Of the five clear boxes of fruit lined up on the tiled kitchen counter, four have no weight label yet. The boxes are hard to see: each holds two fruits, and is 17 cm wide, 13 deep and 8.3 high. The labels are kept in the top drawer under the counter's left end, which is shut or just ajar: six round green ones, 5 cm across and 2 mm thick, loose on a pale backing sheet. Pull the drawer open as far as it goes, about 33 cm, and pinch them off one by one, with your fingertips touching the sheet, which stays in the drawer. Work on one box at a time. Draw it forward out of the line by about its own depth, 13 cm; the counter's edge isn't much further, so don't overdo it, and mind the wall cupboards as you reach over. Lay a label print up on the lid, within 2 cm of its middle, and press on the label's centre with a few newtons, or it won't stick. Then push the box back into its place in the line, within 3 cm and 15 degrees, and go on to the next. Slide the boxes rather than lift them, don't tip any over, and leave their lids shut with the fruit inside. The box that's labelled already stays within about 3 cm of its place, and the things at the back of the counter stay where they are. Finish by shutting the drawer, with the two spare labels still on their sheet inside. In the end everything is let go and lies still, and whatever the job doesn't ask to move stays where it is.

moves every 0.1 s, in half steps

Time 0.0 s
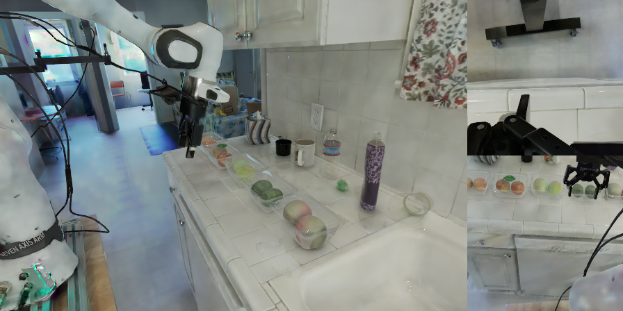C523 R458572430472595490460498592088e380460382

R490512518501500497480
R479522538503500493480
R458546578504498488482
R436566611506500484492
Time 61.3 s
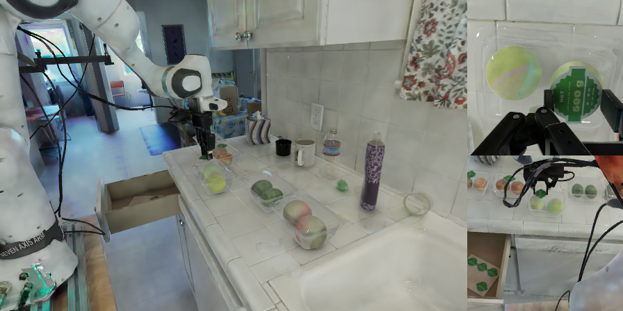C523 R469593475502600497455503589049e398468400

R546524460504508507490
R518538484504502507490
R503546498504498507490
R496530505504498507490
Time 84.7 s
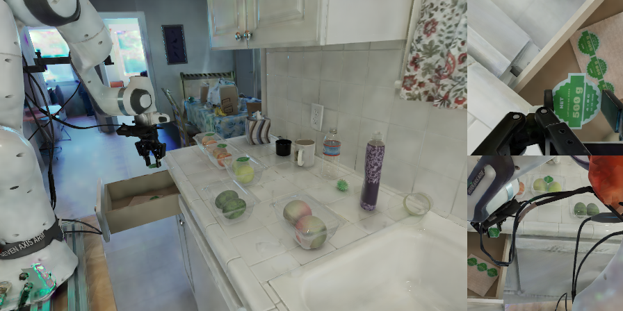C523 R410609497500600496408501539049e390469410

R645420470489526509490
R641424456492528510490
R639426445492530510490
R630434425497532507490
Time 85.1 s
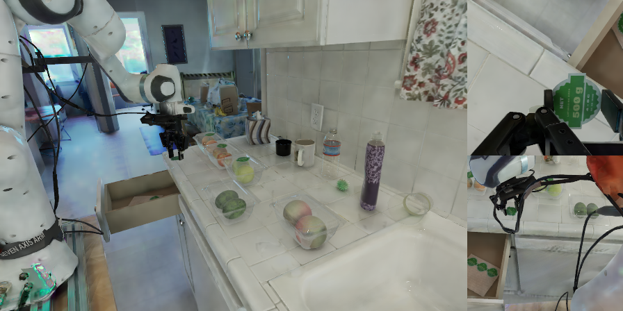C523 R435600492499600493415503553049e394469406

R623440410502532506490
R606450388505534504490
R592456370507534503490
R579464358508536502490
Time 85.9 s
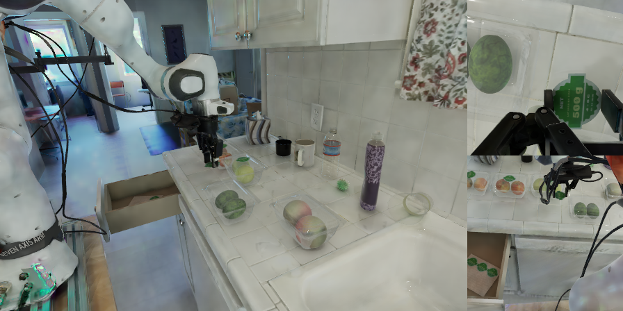C523 R474592456501600496443504582049e394465394

R570488354507524503490
R563492370507522503490
R557498386507520503490
R537514421508512505490
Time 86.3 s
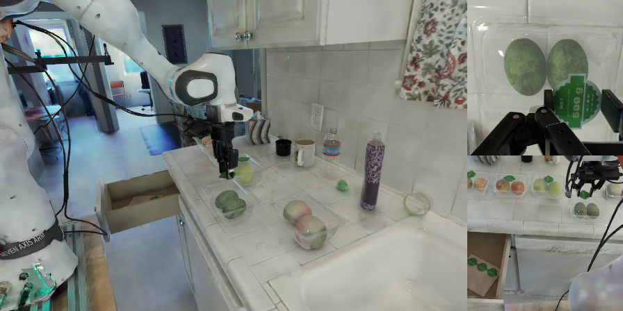C523 R489592431502600496456504590049e396465389

R524532449508506505490
R507546478508502505490
R498552497508500505490
R491536504506498506490
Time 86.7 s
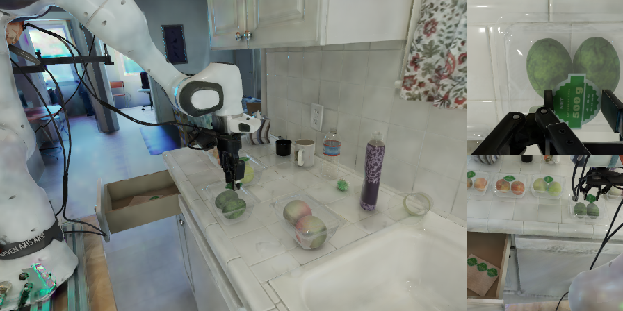C523 R492598426502600497459504591049e400466389

R489518505506498506490
R489502505508498505490
R489498505507498503490
R489498505507498503490
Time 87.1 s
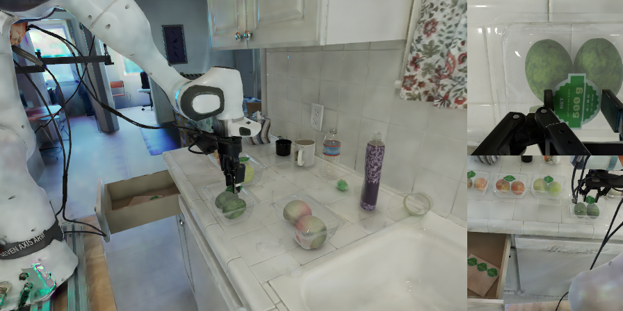C523 R492600426502600497459504591049e402467390

R489498505505498504490
R488498503505498504490
R489498502
R490496499
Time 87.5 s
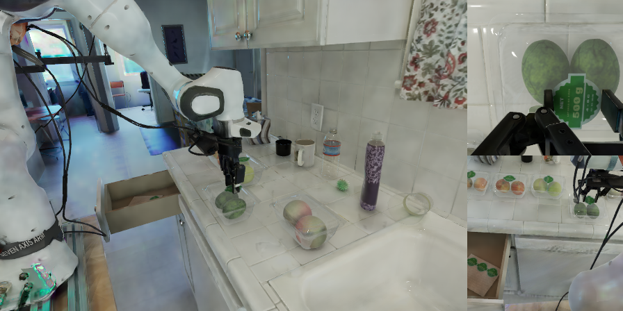C523 R492600426500600499458501591049e402467390

R491496501
R491496501
R491496501
R493496500
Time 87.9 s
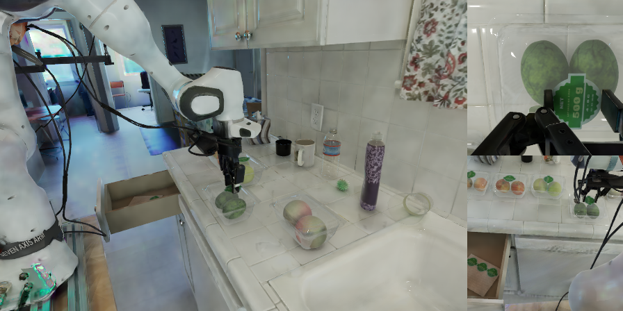C523 R491600427500600500458500591049e402467390

R494496499
R496496498
R499496498
hold
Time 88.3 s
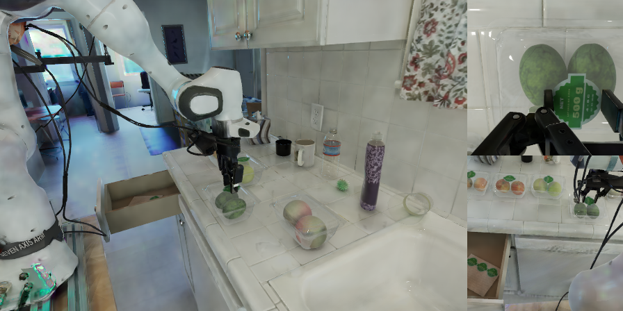C523 R490600427500600499458500591049e401466390

R502496499
R503498498
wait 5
R497500499
R492500498
R492510498
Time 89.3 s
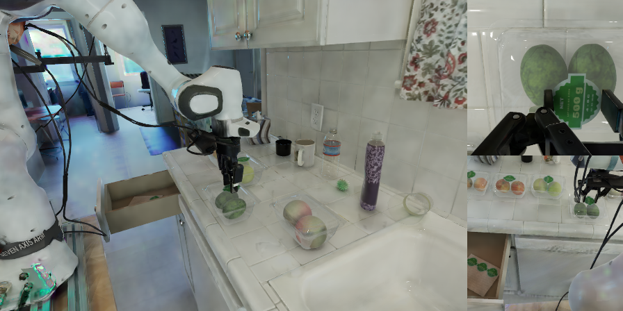C523 R490600426499600499458500591049e401466389

R493518500
R496514501500500500514
R498510501501500497512
R499494503501500497512
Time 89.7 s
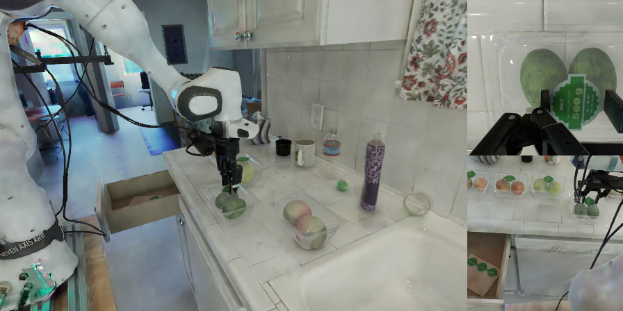C523 R489600426499600499458500591054e401466389

R501478502501500497507
R508466505
R512462504
R509470503500500500460
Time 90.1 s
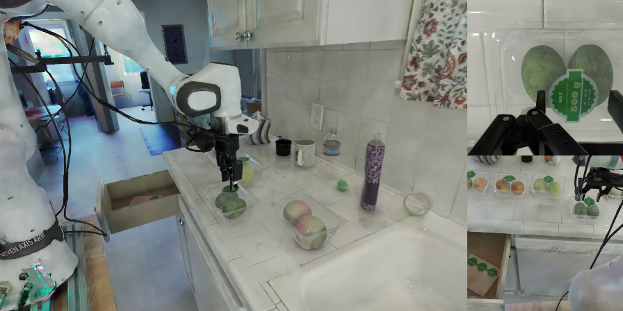C523 R490597426500600500458500591060e399465389

R509480503500500500460
R507492503500500500460
R507500503500500500460
R506510501500500500461
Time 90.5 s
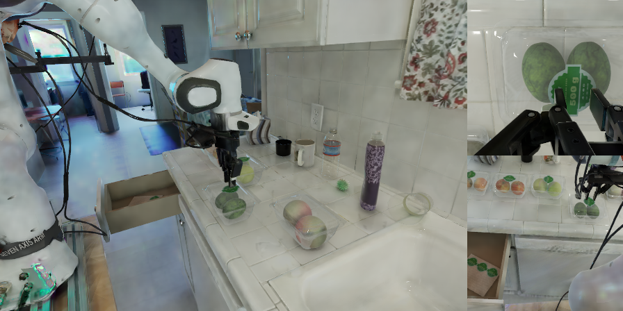C523 R490595426500600500458500591029e398465388

R506516501500500500471
R506528501500500500481
R506538501500500500490
R507544503
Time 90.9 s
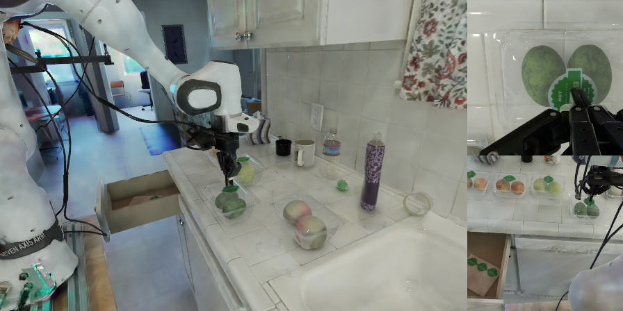C523 R490596426499600499458500591000e399465388

R509546503
R512536504
R512524504
R512522504
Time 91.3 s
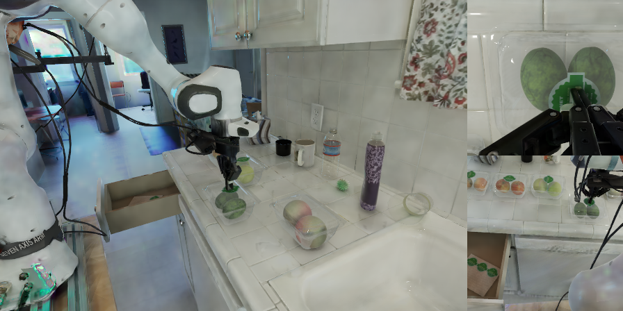C523 R489599426499600499458500591000e400466389

R512522504
R512522504
R512522504
R512522504
R512522504
R508500502
R504480502
R490466495502500499540
R476454489500500500540
R438462471500500500540
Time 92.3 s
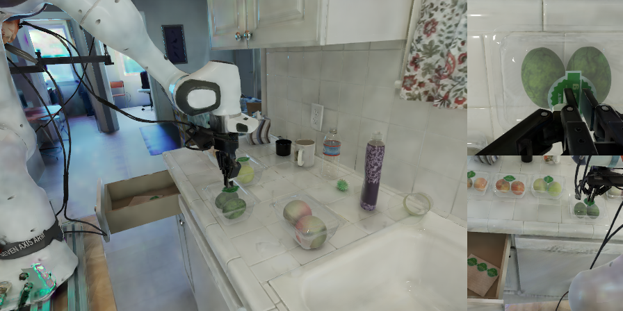C523 R488595426499600499458500591017e397465388

R407474456500498500540
R386492446501498497540
R378500441501498497537
R401524450502500496528
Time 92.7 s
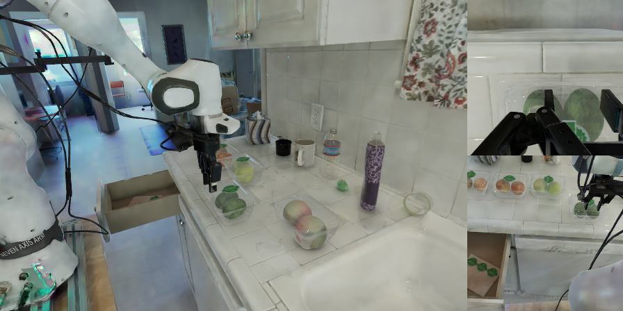C523 R473595419497600498458500591053e386461384

R424546461503498493519
R457572478503498493510
R481592489
R502588499
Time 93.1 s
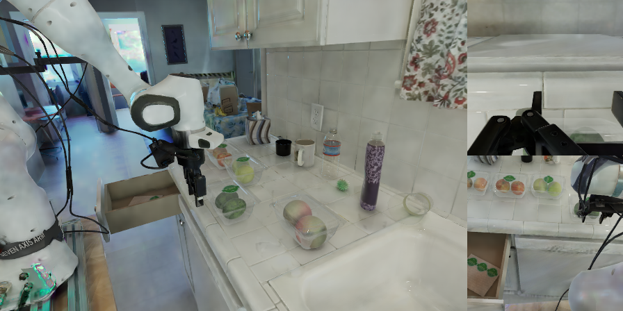C523 R465603415499600499458501591067e383461382

R518582505
R535558513
R545536518
R557518525
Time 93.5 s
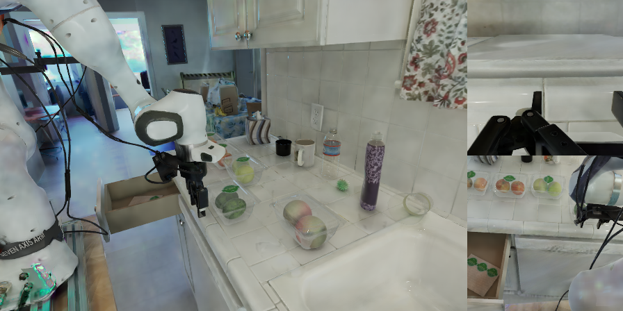C523 R465611415499600499458501591067e391463385

R564508528
R578508535
R588510540
R600512547
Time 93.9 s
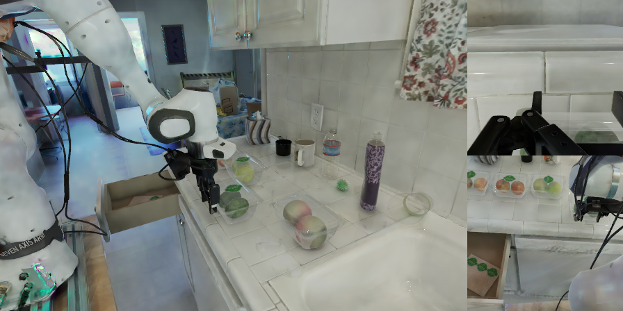C523 R475611419501600500458501591067e397465388

R610514552
R614514554
R617516555
R613518555
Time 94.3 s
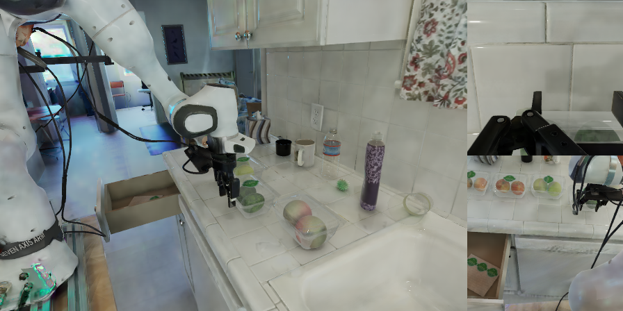C523 R489610425501600500458500591067e406469391

R609518553
R592518545
R577518538
R551518527
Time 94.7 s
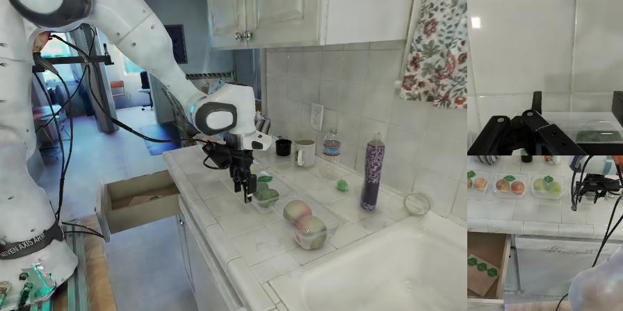C523 R500611430500600500458500591067e413473394

R534516519
R506500506
R485484495
R477454494
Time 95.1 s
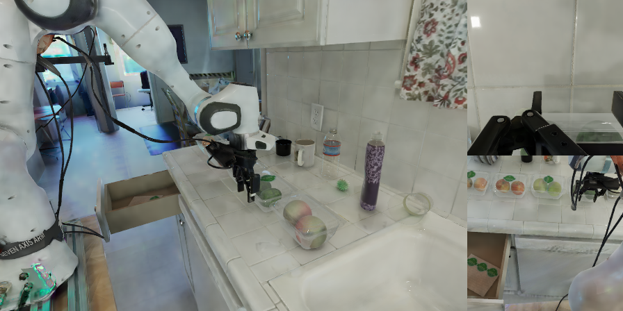C523 R502610431500600500458500591067e414474394

R472426490
R480398487
R488382486
R514396470501500494500
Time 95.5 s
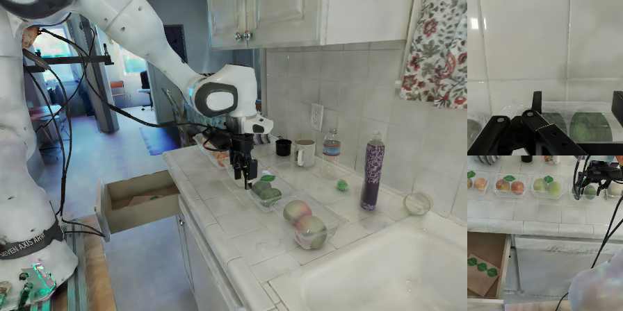C523 R500596429500600500458500591067e407469391

R538416456505498490500
R576450426508498480500
R605476405511498476500
R630492389514498470500
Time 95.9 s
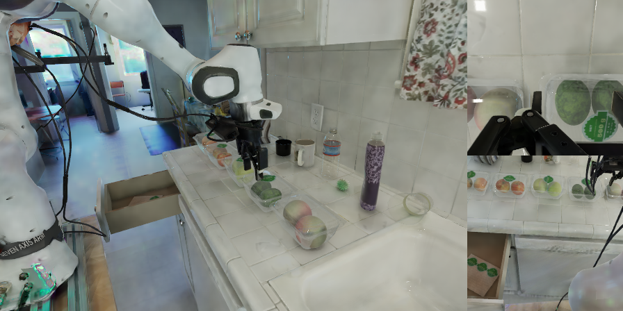C523 R508587421508600504458500591067e402467388

R642498385514498467500
R641502394512498468500
R638506405511498469500
R614508430508498476500
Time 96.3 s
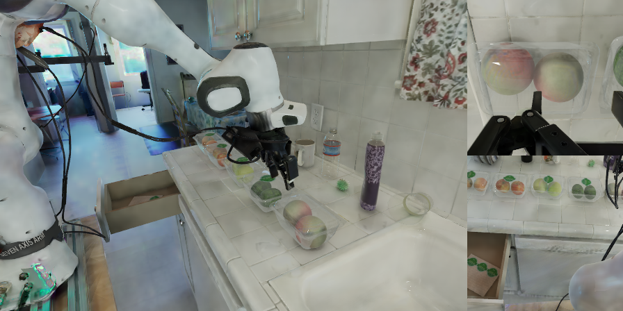C523 R528584401525596512459499591067e407468384

R593510451505498482500
R562512478502496489500
R543512496500496493500
R530510506499496496500
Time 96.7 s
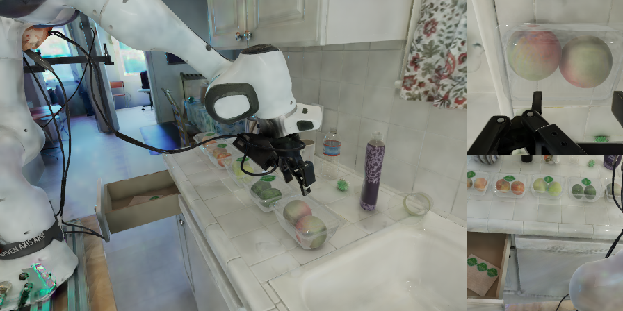C523 R534584396529595514459499591067e411470383

R524510508
R520510506
R519510504
R517510501
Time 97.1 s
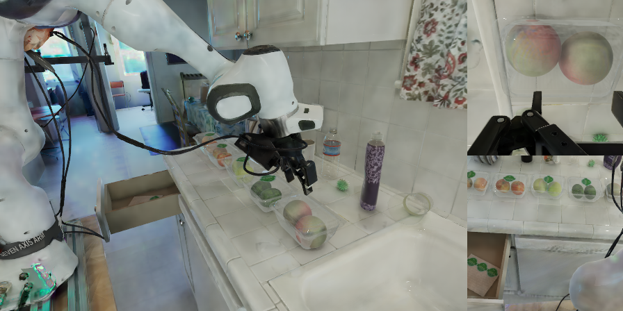C523 R536585397530594514458500591067e413471383

R513508501
R507506500
hold
hold
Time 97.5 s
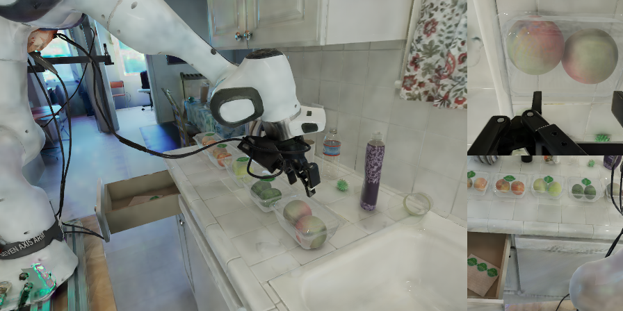C523 R538586397530594514458500591067e414472383

R497496499
R497496499
R497496499
R496498501
R496498501
R496498501
R496498501
R496498501
R496498501
R496498501
R496498501
R515504509
R535510518
R578524535
R617538550
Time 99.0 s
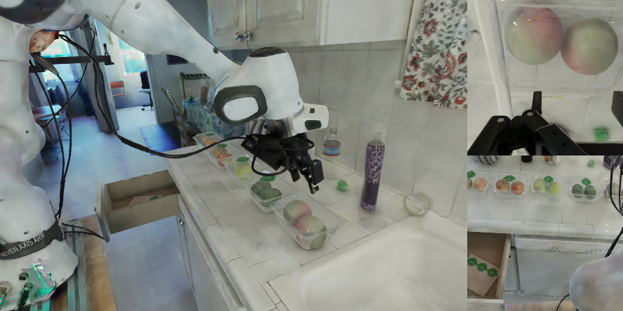C523 R540585399531594515457500590067e415473384

R634558556499504503500
R637572556
R614592543497504502500
R589606530497504502500
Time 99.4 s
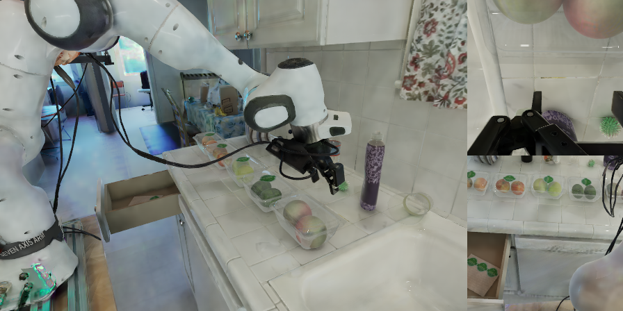C523 R557593407532594516457499590067e429485387

R558612515495504503500
R540612507496504501500
R523592499
R509574496
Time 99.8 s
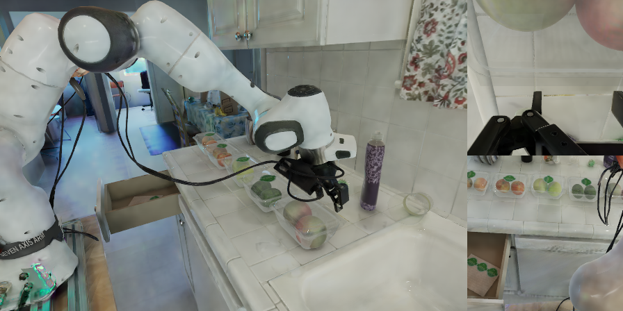C523 R560606408530594515458499591067e437493388

R495546492
R482526488
R468514480498500501500
R454510477497500502500
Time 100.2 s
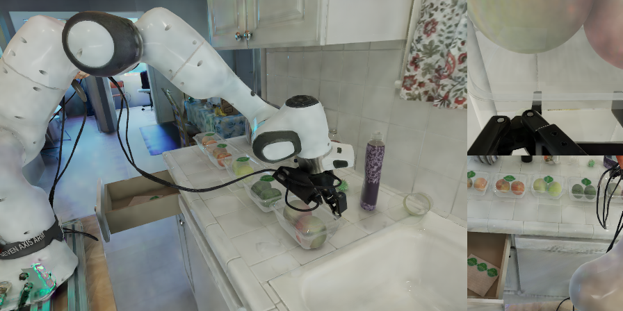C523 R559612406531594514459500591067e438494388

R433504470495500508500
R409504464492498513500
R392506456489498517500
R381508449489498519500
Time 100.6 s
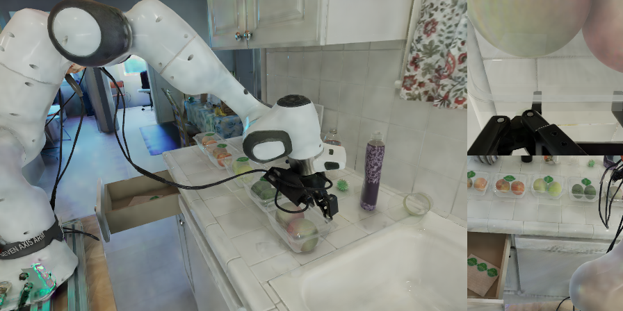C523 R553611404529595514460499591067e435490387

R375508443488498522500
R372508440486498523500
R375506441485496522500
R381506442485496522500
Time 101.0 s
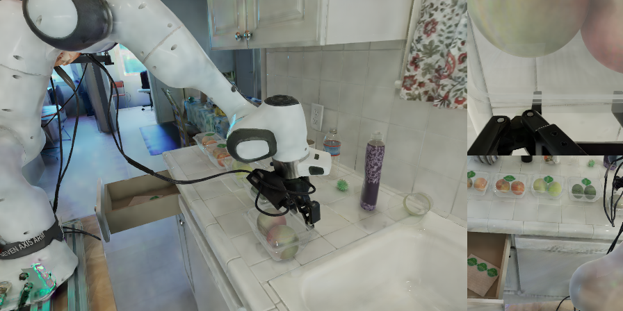C523 R537612396520597510459499591067e428483385

R399504451488498518500
R416502459488498515500
R441502472490498511500
R460502479491498508500
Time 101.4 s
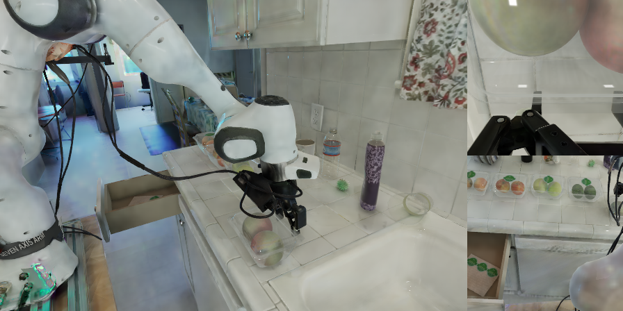C523 R528612393515599508459498591067e424479384

R485484488492500505500
R502468496492500505500
R509440499493500504500
R514414500493500504500
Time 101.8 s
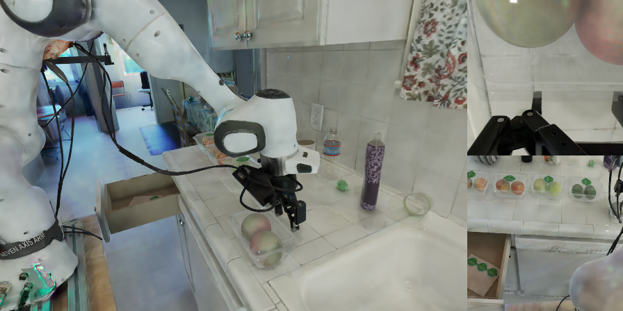C523 R527609393514599508458498591067e423478384

R502400499493502504500
R486396497492502503500
R457418511490498507500
R431442526488492510500
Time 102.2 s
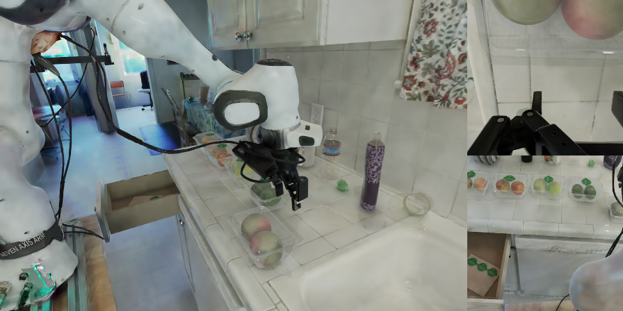C523 R527593396513599509456498590067e415473384

R392472551485488514500
R365490571484484515500
R353498589484482515500
R348500600484482515500
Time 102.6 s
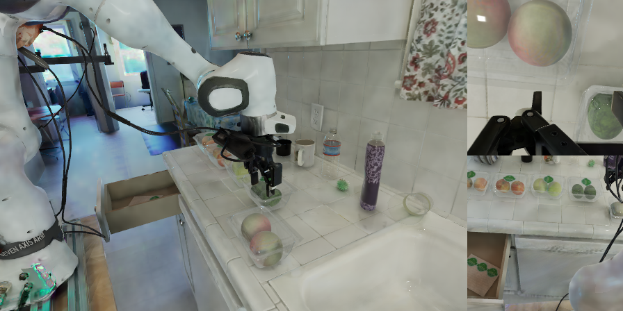C523 R513591406506600506449498586067e407468385

R359498609484480513500
R369498614485476510500
R386498622486474507500
R400500628484472505500
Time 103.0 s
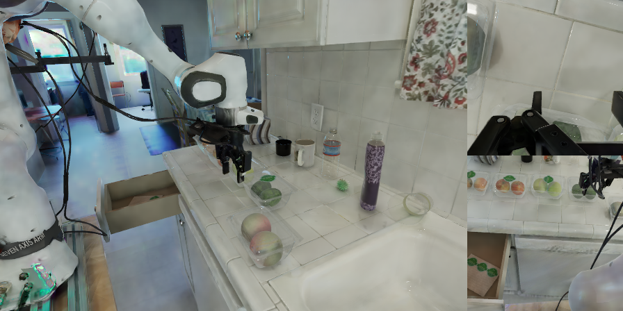C523 R491591430498600502436497577067e398465389

R410502633484472505500
R418506635486472504500
R420510634486474504500
R423514634485474503500
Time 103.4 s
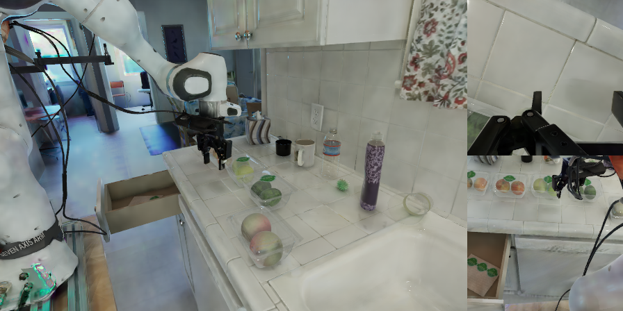C523 R477592450495600499426497567067e396465393

R417524629485474503500
R413534626485474503500
R405542617490476499500
R399546612493476497500
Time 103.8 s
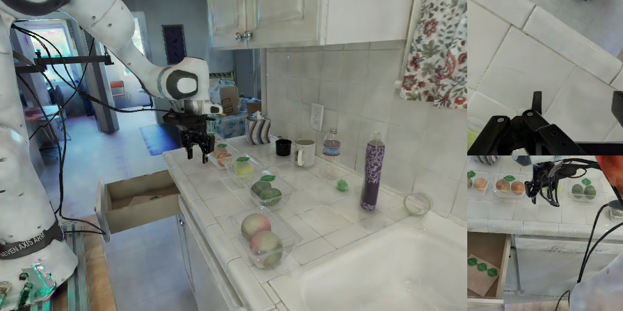C523 R458595472493600495416497553067e396467400

R390552603497476495500
R385556599500476493500
R378562587502478492500
R372564579502478492500
